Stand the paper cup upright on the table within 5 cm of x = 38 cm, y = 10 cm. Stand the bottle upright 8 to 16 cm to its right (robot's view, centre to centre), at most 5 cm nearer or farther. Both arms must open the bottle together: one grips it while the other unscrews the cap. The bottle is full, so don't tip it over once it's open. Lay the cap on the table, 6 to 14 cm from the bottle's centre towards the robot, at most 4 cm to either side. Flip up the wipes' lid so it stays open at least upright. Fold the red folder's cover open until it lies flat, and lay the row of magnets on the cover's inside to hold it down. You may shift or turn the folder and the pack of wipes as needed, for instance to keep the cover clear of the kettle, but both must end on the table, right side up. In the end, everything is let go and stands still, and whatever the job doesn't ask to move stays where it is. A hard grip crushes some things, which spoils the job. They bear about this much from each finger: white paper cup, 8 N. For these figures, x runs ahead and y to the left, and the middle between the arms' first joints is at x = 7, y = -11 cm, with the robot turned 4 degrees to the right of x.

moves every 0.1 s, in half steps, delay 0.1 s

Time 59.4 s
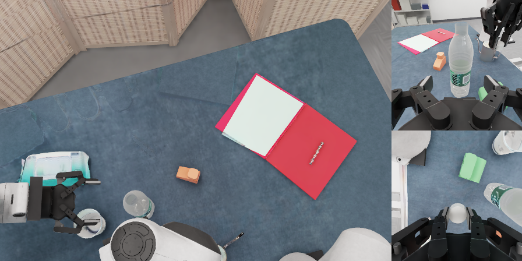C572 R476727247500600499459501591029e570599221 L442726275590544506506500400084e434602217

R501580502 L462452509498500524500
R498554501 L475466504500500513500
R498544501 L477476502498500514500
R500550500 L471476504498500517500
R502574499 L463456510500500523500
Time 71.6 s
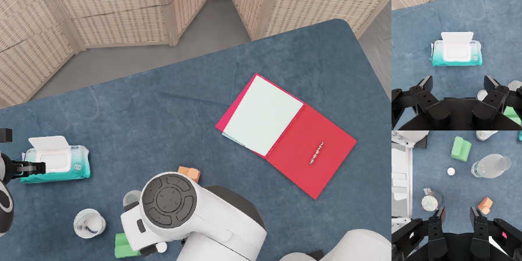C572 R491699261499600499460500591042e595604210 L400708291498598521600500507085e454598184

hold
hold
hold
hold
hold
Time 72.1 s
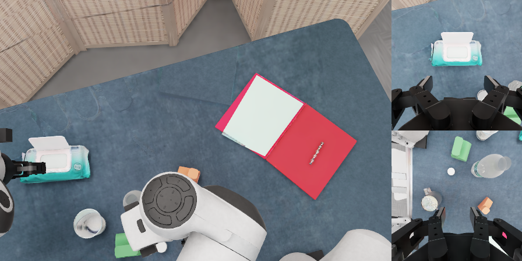C572 R491699261499600499460500591042e595604210 L400708291498598521600500507085e454598184

hold
hold
hold
hold
hold
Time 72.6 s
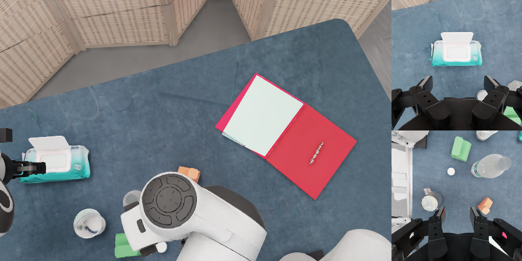C572 R491699261499600499460500591042e595604210 L400708291498598521600500507085e454598184

done
